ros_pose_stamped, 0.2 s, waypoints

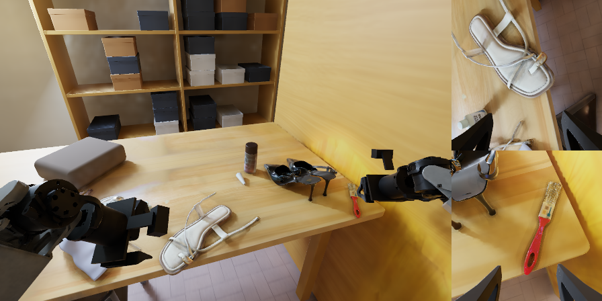R 650 -358 103, 67 -1 -74, -2 -100 0, 51. L 455 214 143, 42 -38 -82, -90 -5 -44, 63. Base. Camera 148 58 520, 87 0 -49, 0 -100 0
right_pose: {position: {x: 0.6498, y: -0.3585, z: 0.1026}, orientation: {x: 0.933, y: -0.009, z: 0.360, w: 0.004}}
right_gripper: {position: 0.0505}
left_pose: {position: {x: 0.4545, y: 0.2135, z: 0.1429}, orientation: {x: -0.660, y: 0.689, z: -0.297, w: 0.023}}
left_gripper: {position: 0.0631}
base: {forward: 0.0000, left: 0.0000, turn_left: 0.000}

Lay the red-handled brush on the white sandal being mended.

right_pose: {position: {x: 0.6499, y: -0.3586, z: 0.1027}, orientation: {x: 0.933, y: -0.008, z: 0.360, w: 0.004}}
right_gripper: {position: 0.0504}
left_pose: {position: {x: 0.4548, y: 0.2137, z: 0.1427}, orientation: {x: -0.661, y: 0.689, z: -0.297, w: 0.023}}
left_gripper: {position: 0.0628}
base: {forward: 0.0086, left: 0.0051, turn_left: -0.007}
